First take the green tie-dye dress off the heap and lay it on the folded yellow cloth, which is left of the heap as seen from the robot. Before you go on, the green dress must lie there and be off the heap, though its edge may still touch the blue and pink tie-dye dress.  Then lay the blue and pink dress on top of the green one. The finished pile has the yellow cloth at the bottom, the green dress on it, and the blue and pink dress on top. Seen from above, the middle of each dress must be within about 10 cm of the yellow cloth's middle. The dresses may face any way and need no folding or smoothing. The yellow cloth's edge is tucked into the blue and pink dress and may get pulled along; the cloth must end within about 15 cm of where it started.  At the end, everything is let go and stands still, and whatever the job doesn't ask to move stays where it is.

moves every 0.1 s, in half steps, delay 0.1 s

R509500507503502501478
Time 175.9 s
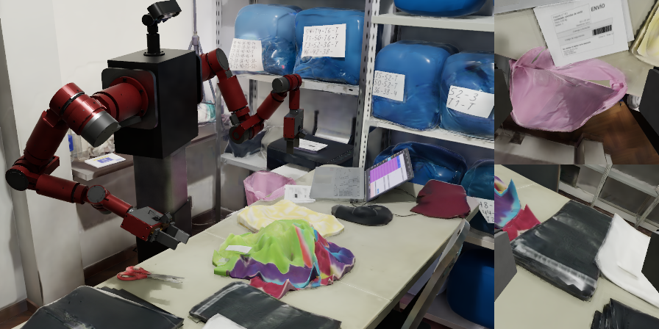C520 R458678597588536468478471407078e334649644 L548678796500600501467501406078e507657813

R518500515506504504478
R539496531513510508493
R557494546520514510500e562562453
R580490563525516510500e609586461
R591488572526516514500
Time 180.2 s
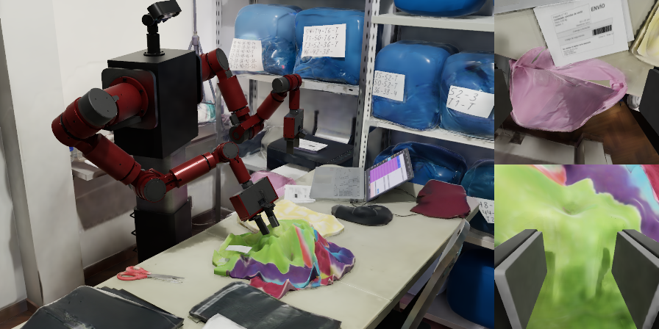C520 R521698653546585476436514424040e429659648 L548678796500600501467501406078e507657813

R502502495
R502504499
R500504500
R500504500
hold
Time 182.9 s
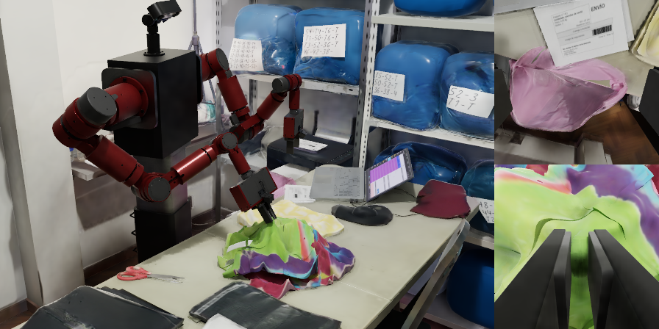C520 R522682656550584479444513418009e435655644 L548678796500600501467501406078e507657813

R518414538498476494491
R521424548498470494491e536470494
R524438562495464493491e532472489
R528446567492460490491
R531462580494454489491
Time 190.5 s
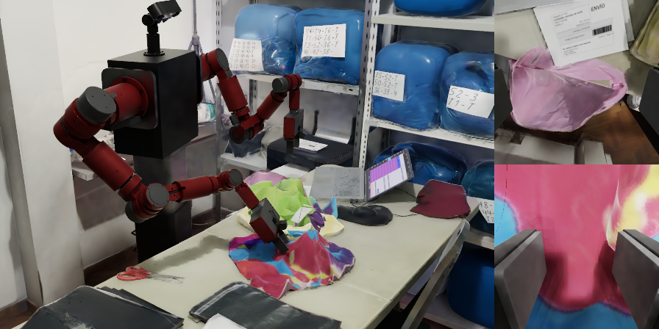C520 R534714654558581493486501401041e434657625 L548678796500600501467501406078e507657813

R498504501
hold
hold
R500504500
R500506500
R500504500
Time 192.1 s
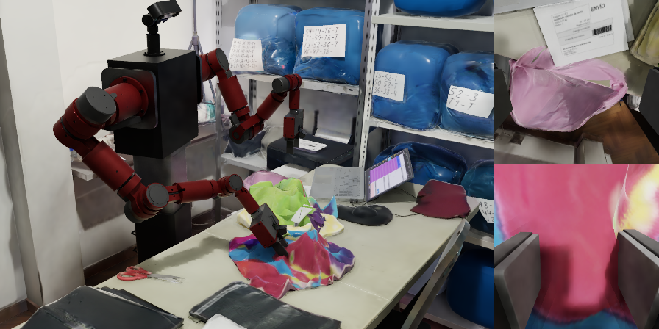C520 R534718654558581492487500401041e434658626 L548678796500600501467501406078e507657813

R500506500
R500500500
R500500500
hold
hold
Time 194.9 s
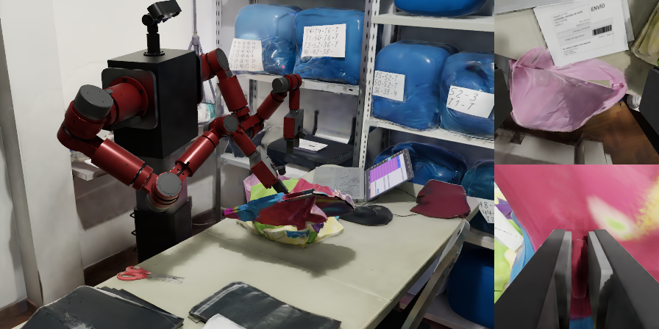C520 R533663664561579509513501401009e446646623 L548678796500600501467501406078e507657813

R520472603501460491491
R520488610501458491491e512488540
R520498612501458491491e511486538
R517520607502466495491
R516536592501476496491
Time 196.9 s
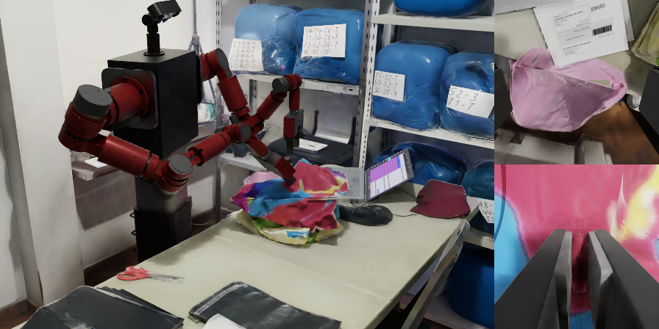C520 R541677709558573536552501415009e451640639 L548678796500600501467501406078e507657813

R505508509
R503508514
R501510515
R501510515
R501510515
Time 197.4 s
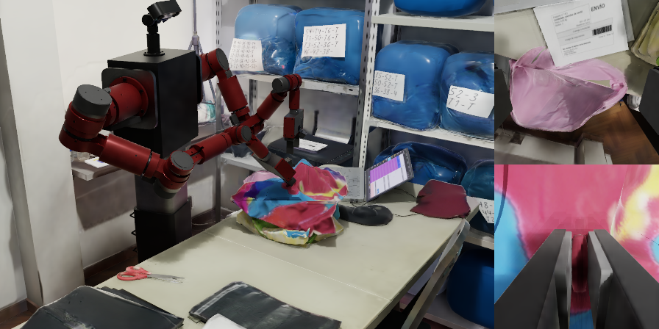C520 R542680712558573536552500415009e451638641 L548678796500600501467501406078e507657813

R501510515
R501510515e505490507
R501510515e505488507
R504508511
R501508515
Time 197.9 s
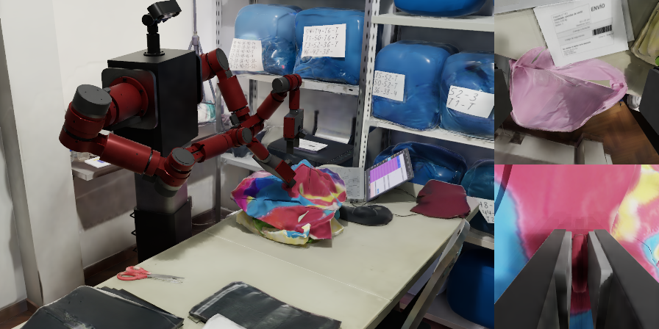C520 R542683716558573536552500415009e452636645 L548678796500600501467501406078e507657813

R502508516
R502510516
R501510515
R501510515
R499506509
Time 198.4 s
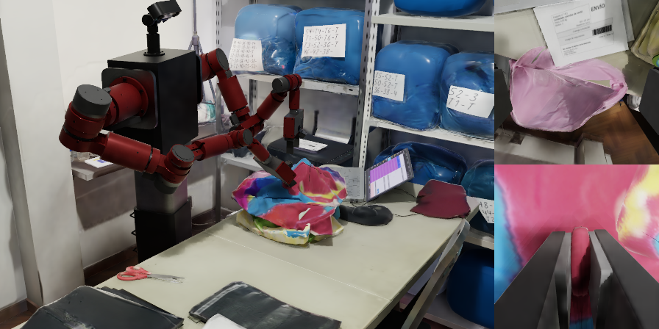C520 R543685720558573535552500414009e451636649 L548678796500600501467501406078e507657813

R499500504
R501500502
hold
hold
hold
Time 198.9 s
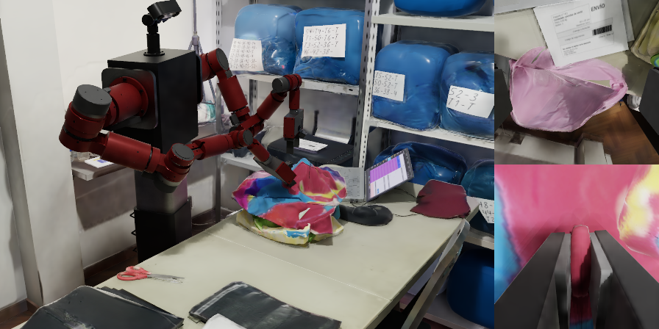C520 R543685720558573536552500415009e451635650 L548678796500600501467501406078e507657813

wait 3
R500500500500500500537
R500500500500500500537
R500500500500500500524
hold
hold
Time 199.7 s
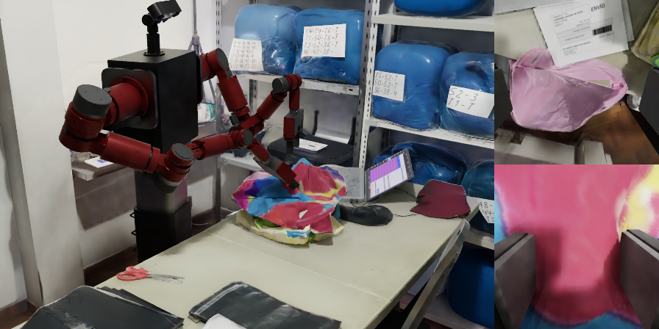C520 R543685720558573536552500415045e451635650 L548678796500600501467501406078e507657813

hold
hold
R497488497
R495476493
R493452481
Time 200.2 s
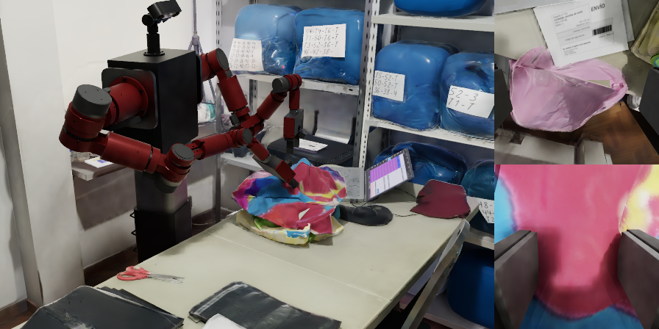C520 R542683720558573536552500415045e452635647 L548678796500600501467501406078e507657813

R490432472
R490426455500502500500
R488428443500504500500
R488444426500506500500
R490460412
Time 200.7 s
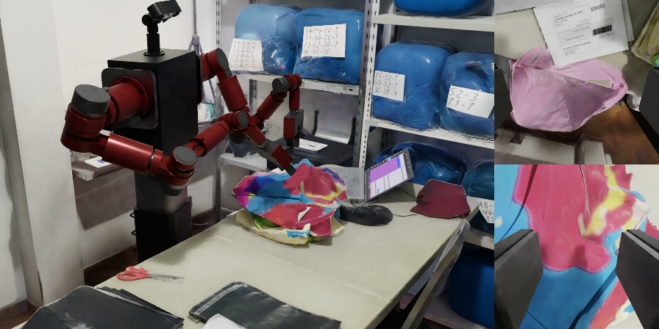C520 R538665707558574534551500414045e454635634 L548678796500600501467501406078e507657813

R491480397499506503500e485526440
R493494384498508505500e479532440
R489500385499508504500
R489500381499508503500
R489502381499508504500
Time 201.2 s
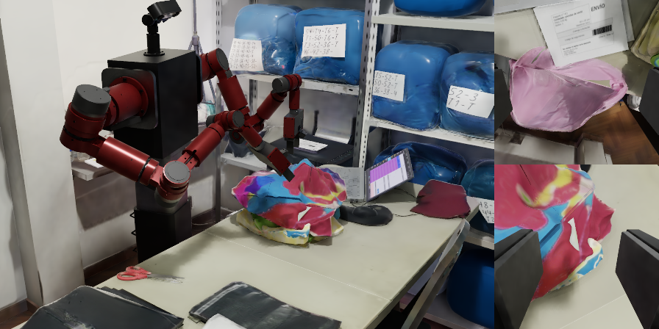C520 R535662677557576529546500411045e450639617 L548678796500600501467501406078e507657813

R491502380498510505500
R492500393497508503500
R493500407499506503500
R494502436
R497502461498504501500
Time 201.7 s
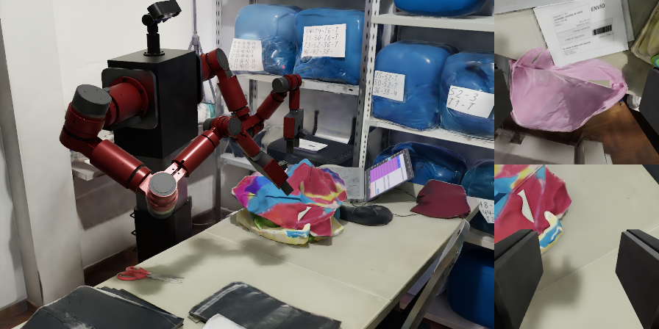C520 R532662652556579525541500409045e445640602 L548678796500600501467501406078e507657813

R498500482e496488478
R501500496e498488484
R502500493
hold
hold
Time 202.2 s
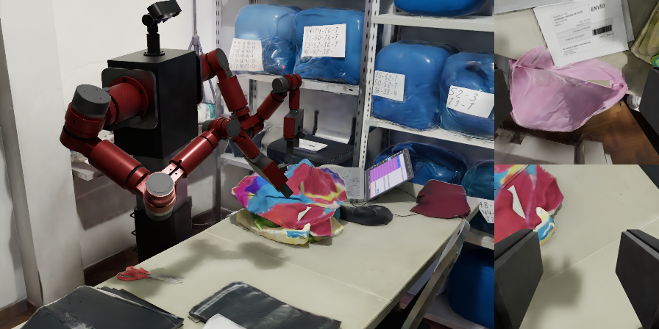C520 R532663650557579524540499408045e444639599 L548678796500600501467501406078e507657813

hold
hold
hold
hold
hold
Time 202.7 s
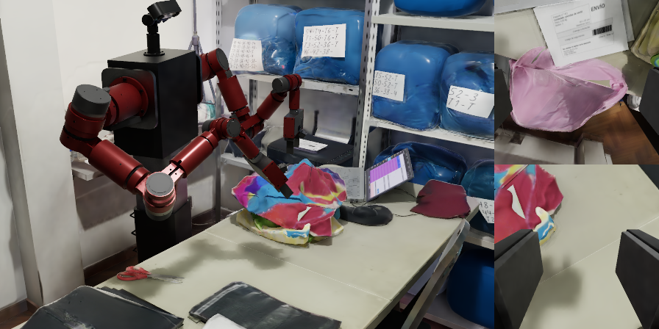C520 R532663650557579524540499408045e444639599 L548678796500600501467501406078e507657813

hold
hold
hold
hold
hold
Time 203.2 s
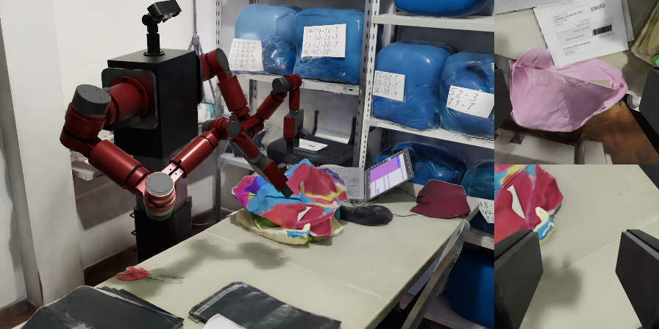C520 R532663650557579524540499408045e444639599 L548678796500600501467501406078e507657813

done
